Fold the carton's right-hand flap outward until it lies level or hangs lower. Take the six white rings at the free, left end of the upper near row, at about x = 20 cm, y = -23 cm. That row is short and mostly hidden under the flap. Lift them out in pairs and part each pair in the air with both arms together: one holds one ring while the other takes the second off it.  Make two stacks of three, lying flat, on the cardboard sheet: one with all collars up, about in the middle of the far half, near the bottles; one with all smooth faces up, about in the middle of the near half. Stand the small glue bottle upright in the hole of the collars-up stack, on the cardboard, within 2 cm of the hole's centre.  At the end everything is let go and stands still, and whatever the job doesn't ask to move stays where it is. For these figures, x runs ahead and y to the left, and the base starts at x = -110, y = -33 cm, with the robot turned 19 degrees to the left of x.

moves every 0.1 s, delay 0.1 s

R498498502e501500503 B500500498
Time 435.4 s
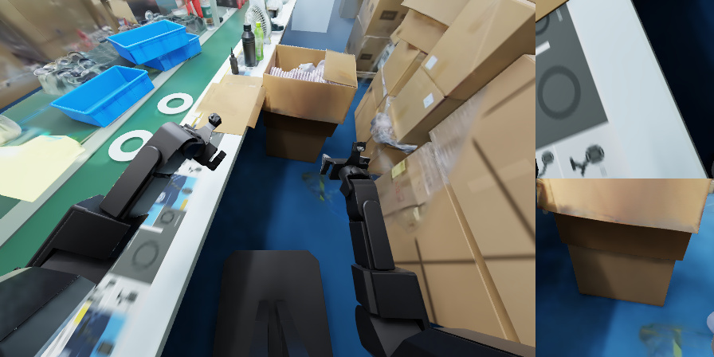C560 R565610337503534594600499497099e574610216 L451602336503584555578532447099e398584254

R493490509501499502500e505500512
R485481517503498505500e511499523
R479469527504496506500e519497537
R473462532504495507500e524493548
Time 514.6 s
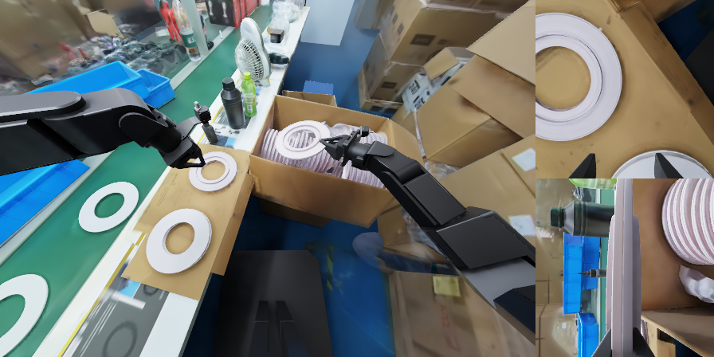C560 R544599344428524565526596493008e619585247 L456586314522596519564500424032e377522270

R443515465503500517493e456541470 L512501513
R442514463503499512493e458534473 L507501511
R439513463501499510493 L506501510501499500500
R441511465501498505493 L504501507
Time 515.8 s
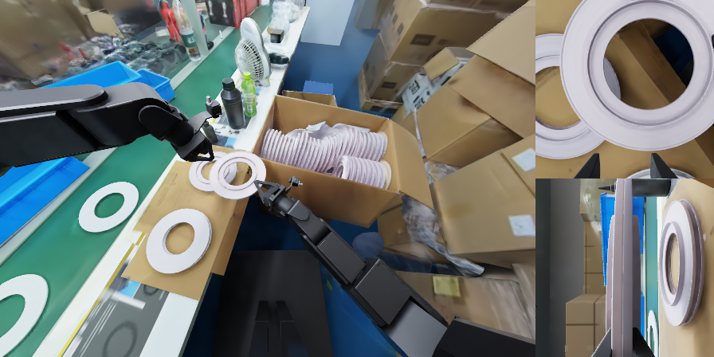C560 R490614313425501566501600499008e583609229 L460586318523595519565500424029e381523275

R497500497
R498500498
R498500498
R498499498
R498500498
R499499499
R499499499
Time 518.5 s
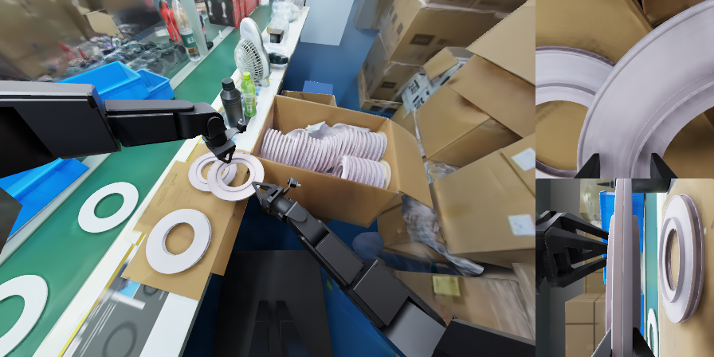C560 R489614312425501566501600499008e582610229 L463614336503600499566497425029e402532297

L501506495
L501506495
L501506495498501500472
L501506495498501500472
L500505496499500501486
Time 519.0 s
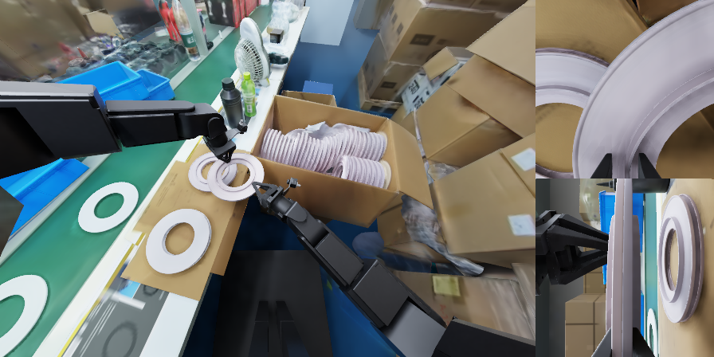C560 R489615312425502566501600498008e582610228 L464615335504600498564496423011e402533298

L497503498500500501495
L497503498500500501495
L497503499500500501495
L497503499
L497503499
L497503499
L497503499
L497503498
L497502499
L497502499
L497502499
R500499500500500500509 L497495498
L497488498
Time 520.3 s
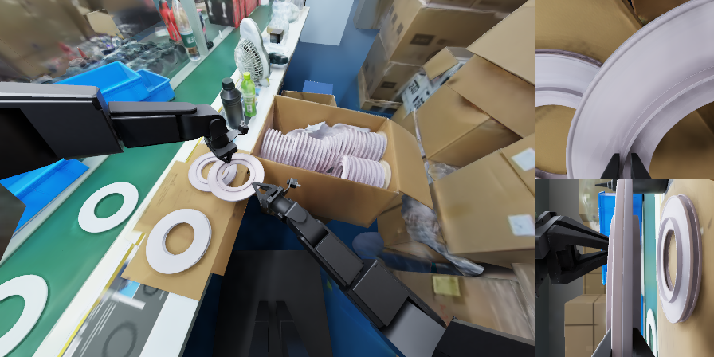C560 R489615312425502566501600498008e582610228 L464615335504600498564496424006e403533298

L494488503
L491490508
R501505501 L482493515
R501506501 L474493522
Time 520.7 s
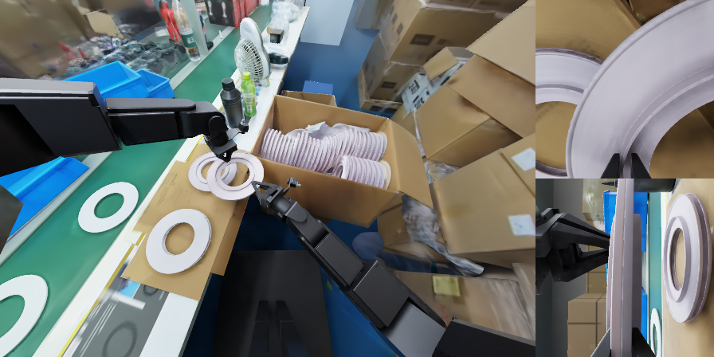C560 R488613312425500566500600500009e582610228 L464613335503600496562495421006e403532298

R501506501 L466493527501495501495
R502506501 L458493532503493502495
R502507501 L451493533504492503495
R503508501 L446494532504492504495
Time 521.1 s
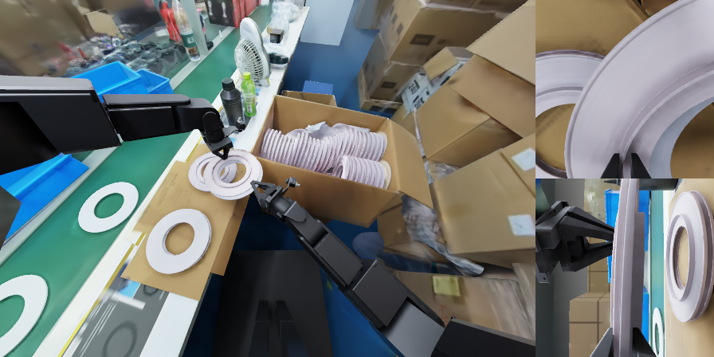C560 R488612312424499565499600500009e582610228 L459614339505600494559492420006e402531298

R509508496498501499490 L451496527504494504495
R515509492498501499493 L464499519503497502495
R529510482 L469503515502498502495
R539510476 L466506515502497503495
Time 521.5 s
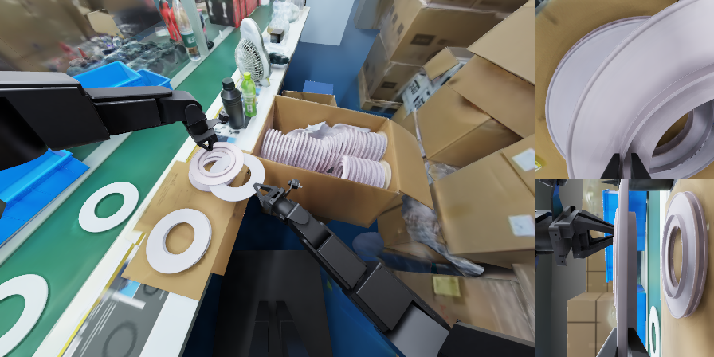C560 R491614309424500566500600500004e585609226 L445614348502600499563498422006e400529296

R541513477 L472519511501497502495
R536515483 L479530508501497501495
R524513491 L488536501
R517512495 L497536498
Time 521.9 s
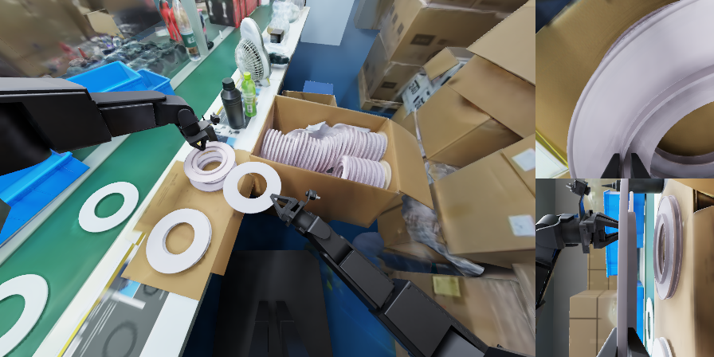C560 R504616302424499565500600501004e595604218 L435622353499600502565502424006e400532296

R509510498 L504522501
R506511499497501498497 L502512502
R504510499497501499497 L500504502
R504509499
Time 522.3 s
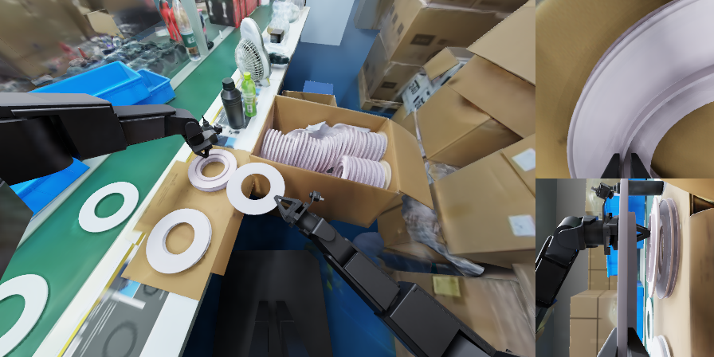C560 R507617301424499565499600501004e597603216 L435630352499600501565501424006e403537298

R504510499
R504510499 L503499500
R504508500 L503499500
R503506500 L502499500
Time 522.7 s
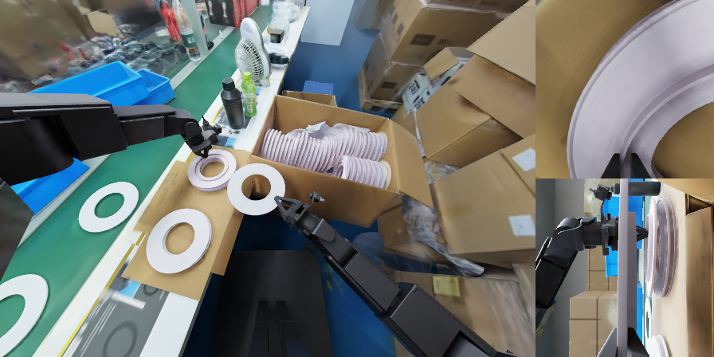C560 R507618301425500566499600500004e597603216 L435630352499600501565501424006e403537298

R502503500 L502499500
R500502500
hold
hold
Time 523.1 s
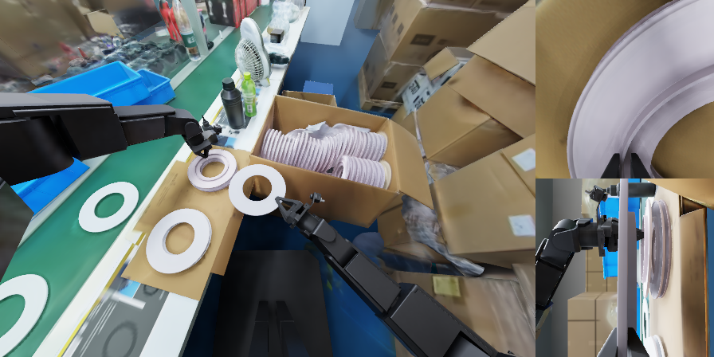C560 R508619301425501566500600499004e598603216 L435630352499600501565501424006e403537298

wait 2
L501500501500500500516
L501500500500500500516
L501500500500500500513
hold
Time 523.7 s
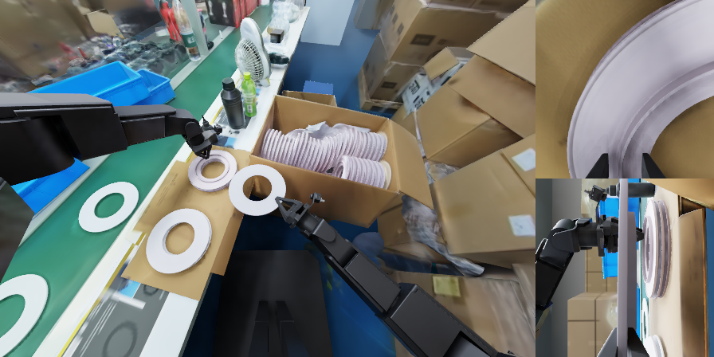C560 R508619301425501566500600499004e598603216 L435631352499600501565501424019e404537298

hold
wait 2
L500494500
L500489500
L504476498500500499509
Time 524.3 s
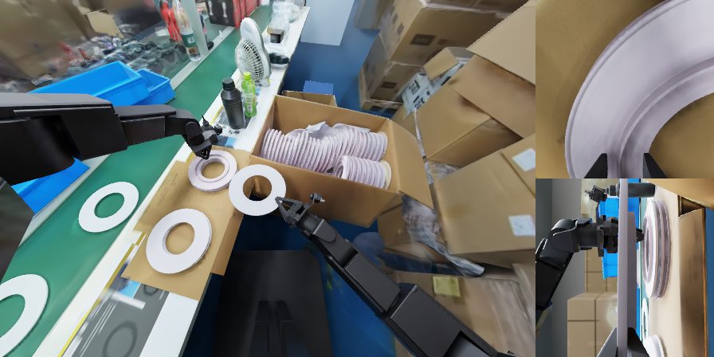C560 R508619301425501566500600499004e598603216 L435630352498600500564501424020e403536297

L506464497501500499509
L516462490502500499519
L527467482501500499516
L546475470500503498524
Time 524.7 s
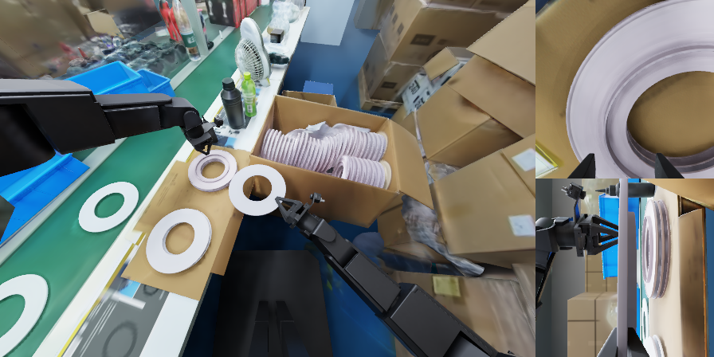C560 R508619301425501566500600499004e598603216 L440619350497600500566502425037e401531296

L555478466500503498517
L559482463500503497524e506505504
L562487463500504497517e513508509
L562496465500505497511
